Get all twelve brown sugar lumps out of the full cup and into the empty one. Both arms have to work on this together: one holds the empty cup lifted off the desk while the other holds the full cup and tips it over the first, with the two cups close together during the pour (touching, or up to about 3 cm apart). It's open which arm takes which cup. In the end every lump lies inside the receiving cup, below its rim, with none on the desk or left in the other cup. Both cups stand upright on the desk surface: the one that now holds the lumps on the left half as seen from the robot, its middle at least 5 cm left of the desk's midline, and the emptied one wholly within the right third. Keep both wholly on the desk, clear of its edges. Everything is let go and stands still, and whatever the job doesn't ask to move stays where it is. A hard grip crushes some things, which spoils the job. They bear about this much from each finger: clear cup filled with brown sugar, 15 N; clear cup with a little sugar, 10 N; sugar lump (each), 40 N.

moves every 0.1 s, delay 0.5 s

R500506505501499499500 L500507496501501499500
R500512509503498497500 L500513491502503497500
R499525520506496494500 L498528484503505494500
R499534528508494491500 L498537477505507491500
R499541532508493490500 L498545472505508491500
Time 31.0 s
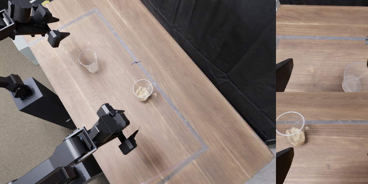C572 R493682280560567544559501419087 L419678383562563547561500420087

R500540532509494490500 L498545472506508490500
R500541533510493490500 L497546472506508490500
R499542533510493490500 L498547471506508490500
R499538531509494490500 L498543473505508490500
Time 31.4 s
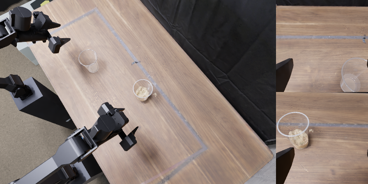C572 R493690286562561550562501422086 L418685379567558547557499418087

R499534529508494490500 L498539476505507491500
R500524520506496493500 L498527483503505493500
R500515512504498496500 L499517489502503496500
R500506505 L500506496
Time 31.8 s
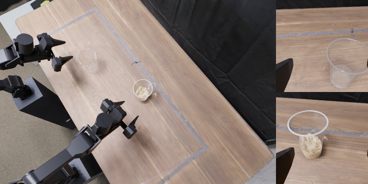C572 R493707299564545563570501428086 L418704368579544542548499412087

L500502498
hold
hold
hold
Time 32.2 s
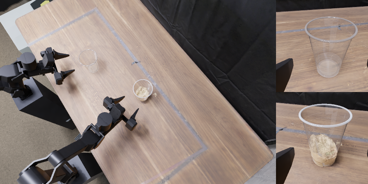C572 R492719309563531571575500434086 L417717359587533538540500408087

hold
R502502503 L503503501
R505505505 L507508502
R510511512 L515514505500500499500
R515515517501500499500 L521520508501500498500
R518517520 L526522510
R519517521502500498500 L528520510501501497500
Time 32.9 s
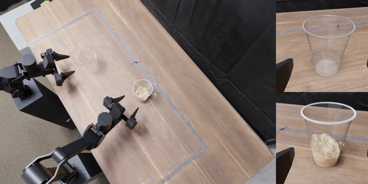C572 R492721310563530572575500434086 L417719359587532537539500408087

R520516522 L529518511501501497500
R520514523 L529516511501500497500
R518509520 L526512510
R516506517 L522508508
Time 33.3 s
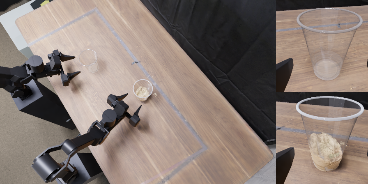C572 R497725315563530572575500434086 L423725361587531537539500408087

R510503512 L515504506
R506503507 L510502504
R503501503 L505500502
R501500502
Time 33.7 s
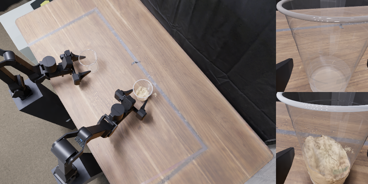C572 R505732323564528572575500434086 L435732365589527537539500408087

hold
hold
hold
R500500500501500499485 L500500500500500500485
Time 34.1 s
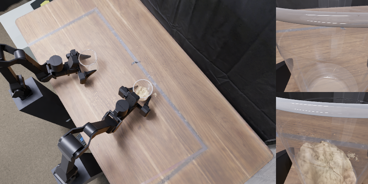C572 R508734327564528572575500434086 L440734367589527537539500408087

R501500499501500499485 L500500500500500500485
R500501499500500500494
hold
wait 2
R500495500 L500494499
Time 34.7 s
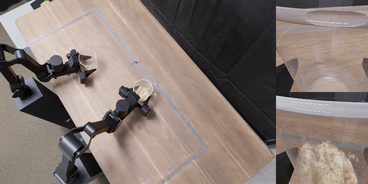C572 R509734328564527572575500434075 L440735368589528537539500408074

R499490501 L501489499
R500477501500497500500 L505480497500503500500
R500464503500495499500 L509474494500505501500
R500451505495490494500 L519470486500511503500
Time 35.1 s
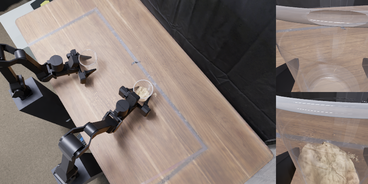C572 R509734327564527572575500434073 L440735368589528537539500408073

R499446508491487488500 L527470481499515506500
R499450509488485483500 L532476477499517508500
R498457509487484481500 L532483476499517509500
R499466509487485479500 L532488476500517509500
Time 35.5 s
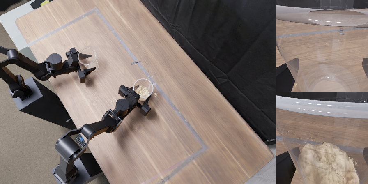C572 R509728328562528573576500435073 L441729367589527536537500407073

R499471508488485479500 L532492476501517510500
R499478508490487478500 L531495478502515510500
R499482508491487478500 L530498478502514510500
R499489507493490480500 L526499482502511509500
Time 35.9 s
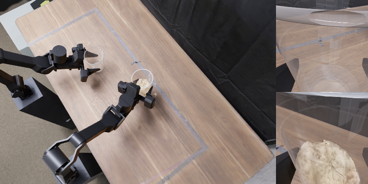C572 R509710331552529580585480452073 L452718360592535517518501402073

R499495506494492483500 L521499485501508507500
R500498504496495489500 L514501490501505505500
R500498503498497493500 L509501493501503503500
R500499501499499497500 L504502497
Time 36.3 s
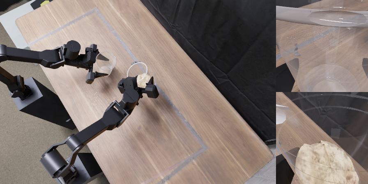C572 R508700335542529586583450476073 L465715351588548498496503400073

L501501498
hold
R500498500
R500498500
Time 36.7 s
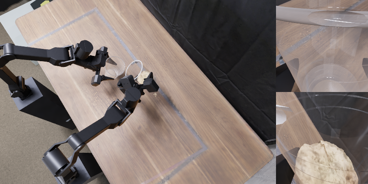C572 R508698337538527588573433489073 L473715346583555490486503401073

R500498500
hold
hold
hold
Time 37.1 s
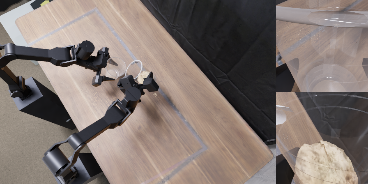C572 R508698337538527588573432490073 L473715345582556489485503401073

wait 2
R500496505498500493500 L499500500
R500491509496500486500 L499500501501500502500
R497485507493500477500 L498498501501500504500
R494483503491500472500 L498496501502500505500
R491483502490500470500 L498497501502500506500
R488483503490500469500 L497497502502500506500
R488484504491500473500 L498497500501500504500
R490487503493500477500 L498498500501500503500
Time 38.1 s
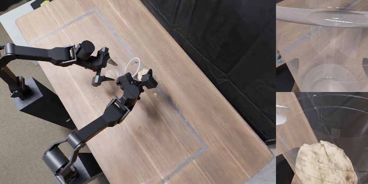C572 R508696339541525588563423493073 L473715345581558489484503401073

R492489502495500482500
R493492501495500485500
R495493501496501488500
R496493501497501490500
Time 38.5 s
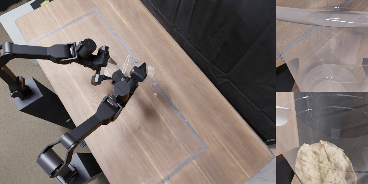C572 R504688341548518586526404506073 L472714346577564491484505401073

R497495501497500491500
R497496500497500492500
R497497500497500493500
R496498501497500493500
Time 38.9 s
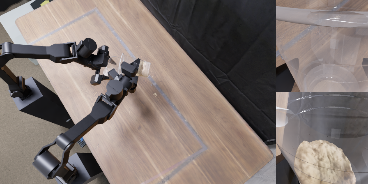C572 R501684342551513585501401514073 L472713345575565491484505401073

R497497501498500493500
R496496501498500493500
R497497501498500493500 L501500500
R496497501498500493500
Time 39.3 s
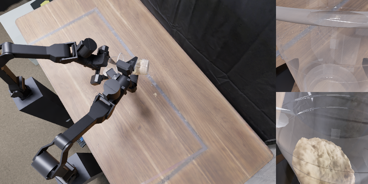C572 R500682342551510585489402518073 L471713346575565491484505401073

R495498501497500492500 L501501500499500498500
R495497501497501492500 L502502500499500496500
R495498501497501491500 L502502499498500495500
R495499501497500491500 L502502499498500495500
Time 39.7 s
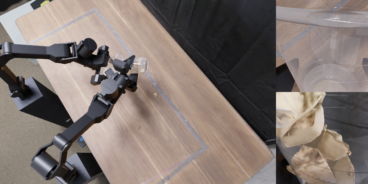C572 R498680343552507585479404520073 L472713345575565491484505401073

R495499502497500491500 L502501499498500495500
R494500502496500492500 L502501499499500495500
R496501501498500495500 L501500500499500497500
hold
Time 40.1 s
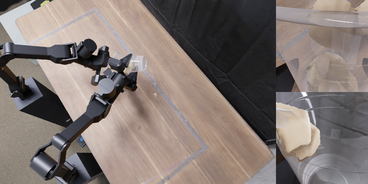C572 R496678344552504585468408523073 L472715345577563491484505401073

R501503500 L500498500
R501502500
R501502500
hold
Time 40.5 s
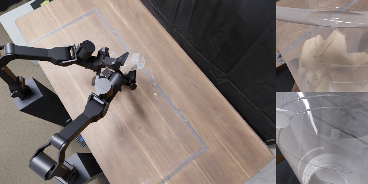C572 R494677345552500586457414526073 L473716345581558490484504401073

hold
hold
hold
hold
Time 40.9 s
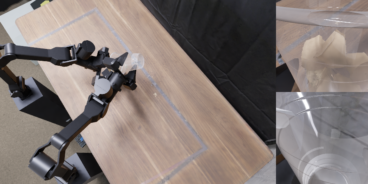C572 R494677344552500586456414526073 L473716345581558489485504401073

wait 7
R502500496501501506500 L500499501
R504499492503503511500 L498500502500499498500
R509500482509506523500 L496500506499498496500
R513503474513509532500 L494501507498497495500
R517510467516511537500 L493501509498496494500
R518514465517511537500 L493501508498496494500
R519519462518512536500 L493502509499496494500
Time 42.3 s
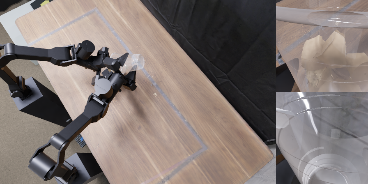C572 R494678344553502585461412526073 L473715345581557489485504401073

R520522461520512536500 L493503509499496494500
R520526459522513534500 L492504509499495493500
R521527458524513534500 L492505509499495493500
R521532456525514532500 L492507509499495494500
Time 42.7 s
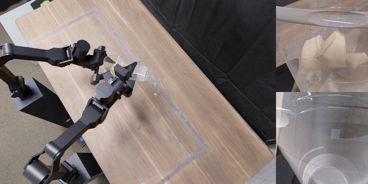C572 R500680333562512578505401512073 L470716348586551492490502401073

R522532455526514530500 L493506510499495494500
R522538453527514529500 L492509509499495494500
R524539452528515527500 L492511510499495494500
R523543453527515523500 L492514509499495495500
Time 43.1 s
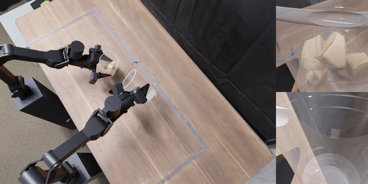C572 R508689316568523569550416479073 L467717352590543497496501400073

R522545455525514519500 L493516509500494496500
R520546460520513514500 L494520507500495497500
R519546463516512510500 L494523507500496497500
R513539474508508504500 L495523505500497498500
